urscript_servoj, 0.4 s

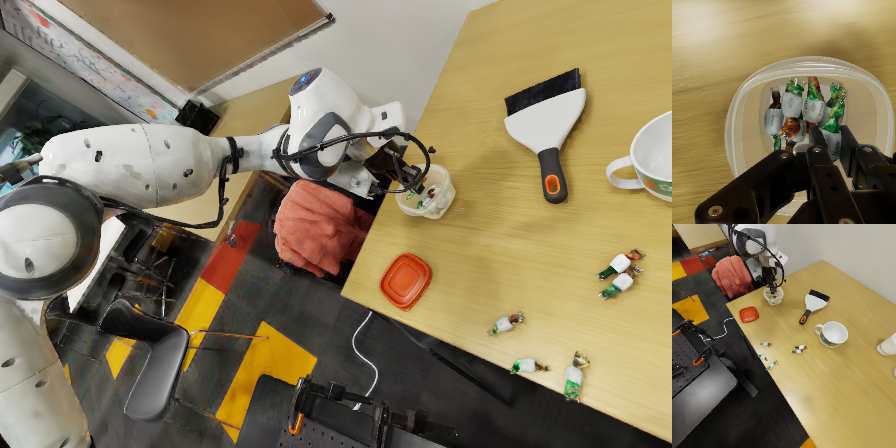R joints 8 45 -15 -99 18 142 9, 656 -62 70, -1 2 -100, 45 89 1, 15. Camera 239 -514 631, 37 72 -59, 26 -69 -67
servoj([0.1439, 0.7879, -0.2653, -1.7271, 0.3103, 2.4838, 0.1498])
rq_move(211)

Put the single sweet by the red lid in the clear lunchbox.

servoj([0.1458, 0.8208, -0.2673, -1.6965, 0.2955, 2.4893, 0.1532])
rq_move(255)
